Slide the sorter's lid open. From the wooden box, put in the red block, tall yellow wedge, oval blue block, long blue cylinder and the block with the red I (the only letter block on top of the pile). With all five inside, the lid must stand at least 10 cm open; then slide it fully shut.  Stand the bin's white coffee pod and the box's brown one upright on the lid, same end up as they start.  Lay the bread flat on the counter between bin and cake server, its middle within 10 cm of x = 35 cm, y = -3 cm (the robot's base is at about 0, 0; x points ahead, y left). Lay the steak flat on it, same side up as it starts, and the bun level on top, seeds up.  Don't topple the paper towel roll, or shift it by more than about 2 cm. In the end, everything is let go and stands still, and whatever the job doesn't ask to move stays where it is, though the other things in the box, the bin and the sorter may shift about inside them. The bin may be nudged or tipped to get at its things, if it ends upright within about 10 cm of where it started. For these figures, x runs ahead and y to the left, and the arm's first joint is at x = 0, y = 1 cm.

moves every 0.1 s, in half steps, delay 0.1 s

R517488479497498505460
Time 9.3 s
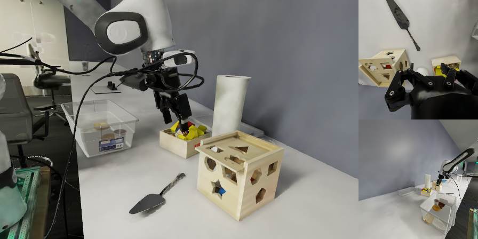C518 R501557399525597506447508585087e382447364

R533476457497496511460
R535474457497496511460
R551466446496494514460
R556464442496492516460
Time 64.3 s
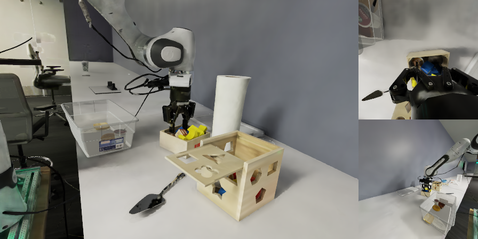C518 R503576446499600499574501567060e415454388

hold
hold
R500502500501500502460
R500502500501500502460
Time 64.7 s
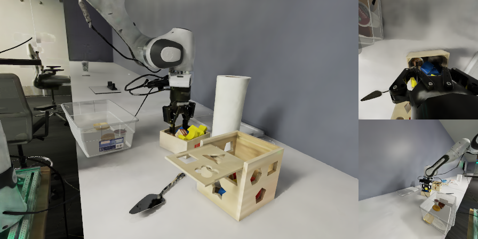C518 R503576446500600499573501568058e415454388

R498502501501500502460
R498502499501500502460
R498502499501500502460
R496502499501500502460
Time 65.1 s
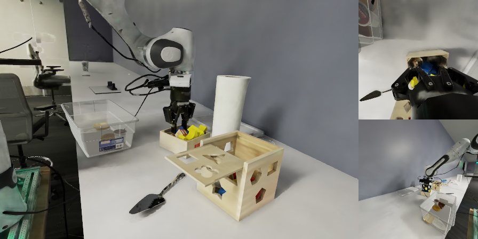C518 R504576446500600500573500568047e415454388

R496502499
R496502499
R496502499
R498502499
R498502499
R498502499
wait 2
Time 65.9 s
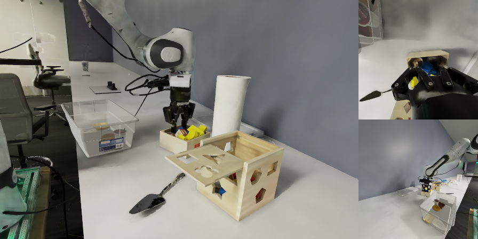C518 R503576446500600500573500568047e415454388

hold
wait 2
R499478498
R499456498
R500428500
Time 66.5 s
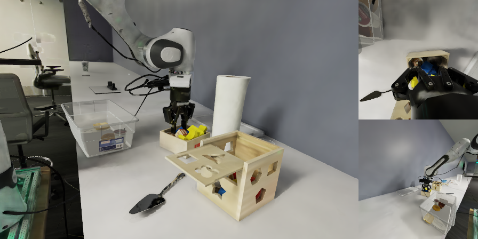C518 R503576446499600500573501568047e415454387

R502402501
R508380498
R509370493501498498490
R513376473503492497490
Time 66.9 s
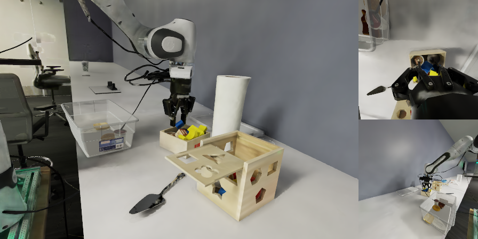C518 R502568445497600499573503569047e412453386

R518388455503488495490
R522408433503482495490
R524424418501478496490
R525432412501476498490
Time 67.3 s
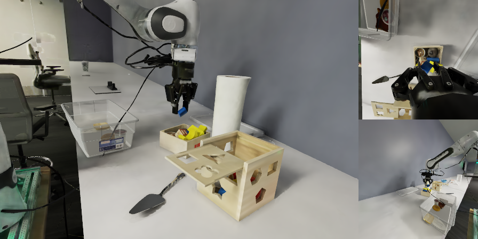C518 R504556441498600499569502573047e408450382

R520446432501482496490
R517448430501480496490
R517448429501478496490
R518444418501476496490
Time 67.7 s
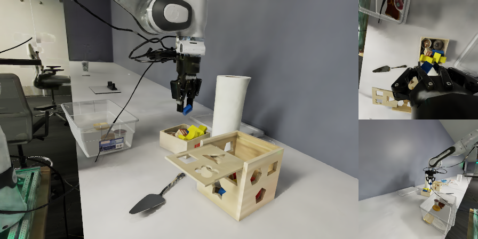C518 R508550428497600499559503581047e405449378

R517448429501482496490
R522448425501480496490
R525448422500478494490
R532448416500474494490
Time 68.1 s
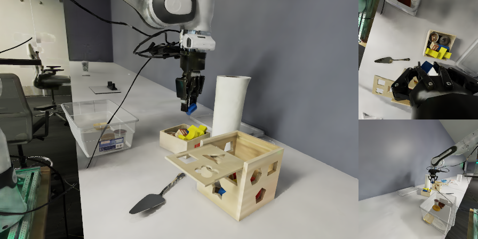C518 R510546417497600499550502587047e404449375

R528452430500480494490
R536452429500480494490
R544454429499478496490
R552454421499474496490
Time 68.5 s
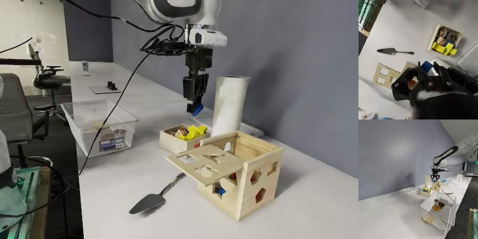C518 R514544406497600500539501592047e403448373

R550458434499480496490
R561466437499480496490
R570472438499478496490
R579474434499476496490
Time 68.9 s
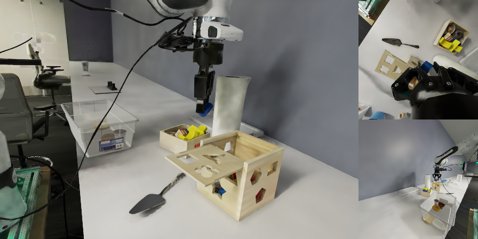C518 R519541395498600500528501596047e405449372

R568476447499480496490
R572478446499480498490
R576478445499478498490
R586476438499476496490
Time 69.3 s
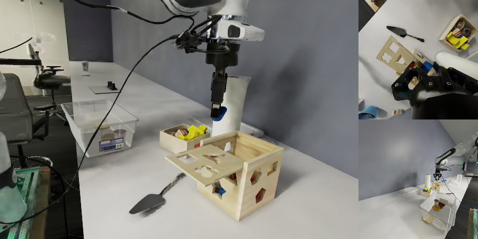C518 R526541387498600500517500599047e410450373

R574476447497482497490
R572488452497484497490
R567498458497484497490
R559522466499488496490
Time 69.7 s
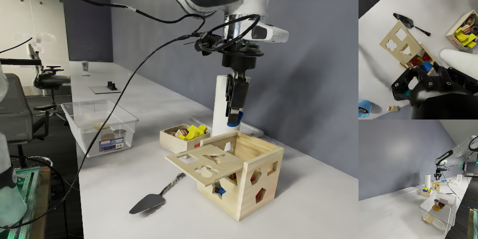C518 R534541379498600500507500600047e417452373

R550542471499492496490
R542560480499496496490
R536568488498498494490
R529566494498498492490
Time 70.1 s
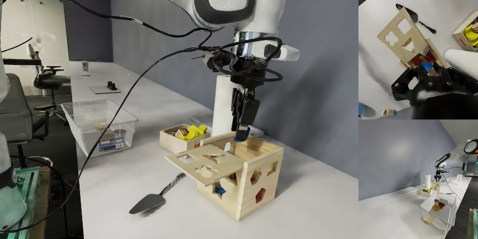C518 R538549375496600500502500600047e423455374

R524554497497500490490
R520540496499500490490
R518528499499500490490
R516518499500500492490
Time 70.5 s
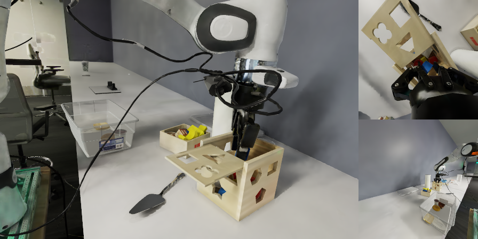C518 R539563374495600499501501600047e428458375

R516510499500500492490
R519504501499500490490
R519502501499500490490
R519500501499500490490
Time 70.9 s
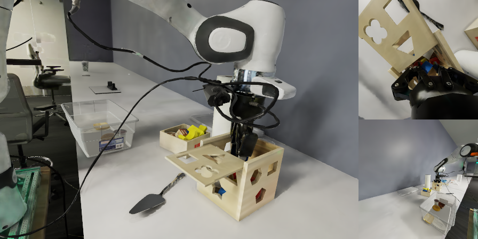C518 R539567374495600499501501600047e430459376

R519500501500500492490
R520500503500500492490
R520496503500500492490
R519492501499500490490
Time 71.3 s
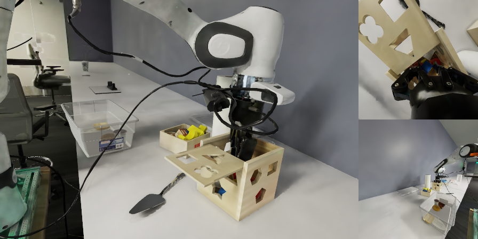C518 R539570374495600499501501600047e430460376

R519486501499500490490
R520484503501500489490
R518482503502500491490
R517480501500500492490
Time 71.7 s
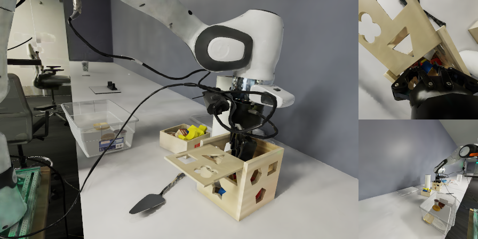C518 R539571374496600499501501600047e431460376

R513482501500500492490
R509484502
R502486501
R498490501
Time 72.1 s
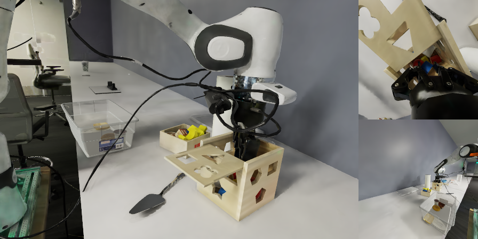C518 R542570374499600500501501600047e430460376

R496494501
R494500500
R493504498
R495504497
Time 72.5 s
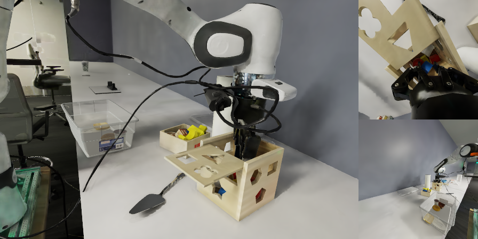C518 R542568375500600500501500600047e430459376

hold
hold
hold
hold
R501498498498500501514
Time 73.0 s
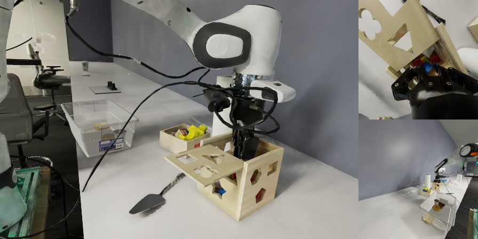C518 R541569375500600500501500600047e430459376

R502500499500502500506
R500500500500502500506
hold
hold
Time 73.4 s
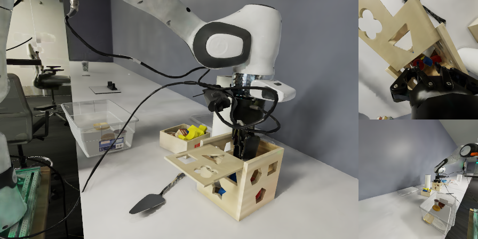C518 R541569374500600499500501600053e430459376

hold
hold
hold
hold
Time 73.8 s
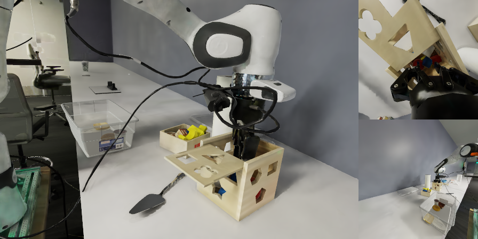C518 R541569374500600499501501600052e430459376

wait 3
R500466500
R502430499
R501388502
R497356503
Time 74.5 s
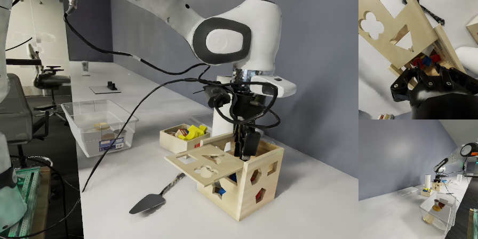C518 R542565374501600500501500600052e428458375

R488374508499504504500
R477404515497506505500
R457456531496514507500
R439492547496520509500
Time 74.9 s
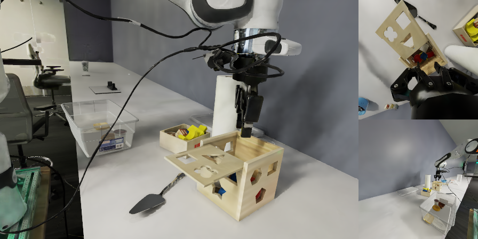C518 R540546375502600500504500600052e421455374

R423514559496524509500
R434516546496516509500
R430516545498518507500
R427514544497520505500
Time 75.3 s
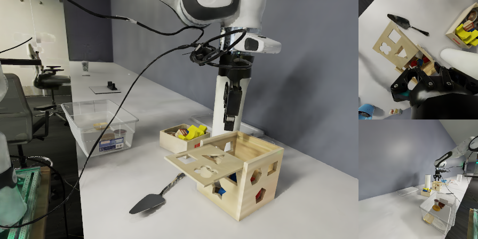C518 R532547383498600499514502599052e416452374

R419516550497524505500
R436512539499518502500
R440514546499520502500
R440516553499522502500
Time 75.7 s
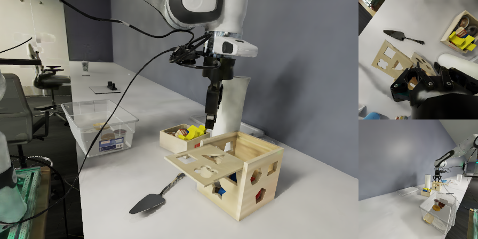C518 R522549390495600498525503597052e411450374

R437520562497526503500
R452516549499518502500
R460516555499520502500
R464518562499524502500
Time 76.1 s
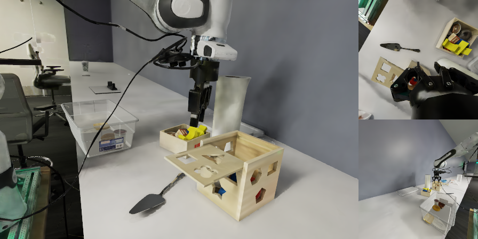C518 R514551398493600498536505593052e407449374

R463520575497528503500
R474516562499520502500
R484518569499520502500
R496518574499522504500
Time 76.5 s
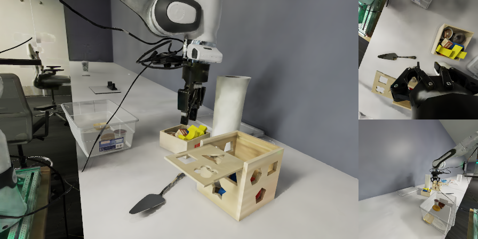C518 R509554408492600497546507588052e406449375

R502522587499526504500
R508522571501520504500
R512526580502522506500
R516528585502524508500
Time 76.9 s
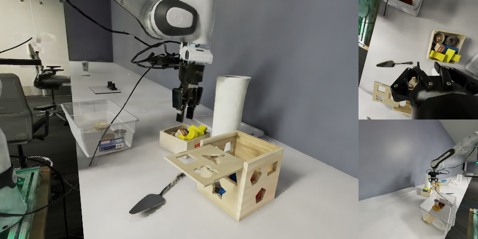C518 R507555417491600496555508583052e407450377

R517528589502524508500
R519526580502520508500
R514526571500518506500
R511526559502516506500
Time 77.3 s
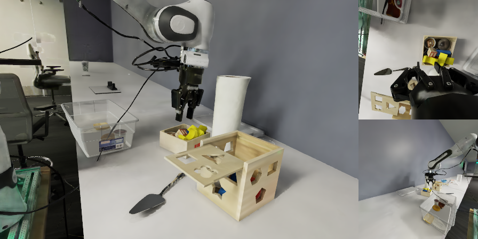C518 R507558427490599497564509577052e411451381

R507524552502514506500
R506522548502512506500
R506520542502510506500
R507518540504510505500
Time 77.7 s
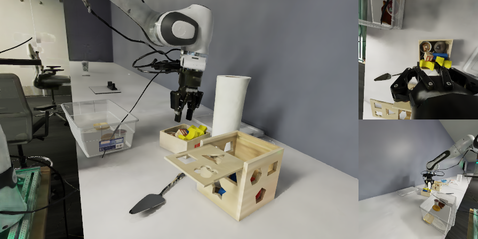C518 R506561432488599497568510572052e413452383

R509518537504508505500
R509518537504508505500
R509518537504508505500
R508516535504506505500
